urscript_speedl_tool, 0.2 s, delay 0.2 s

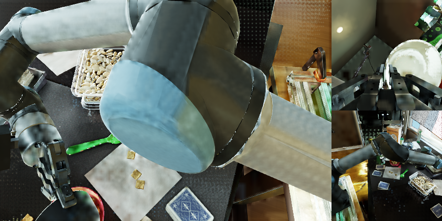R -166 401 42, 60 -21 -77, -35 80 -49, 8. Camera 553, 0 89 46, 100 0 0

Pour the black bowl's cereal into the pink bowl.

speedl(in_tool([-0.028, -0.037, -0.012, -0.29, -0.18, -0.23]), a=5)
rq_move(231)
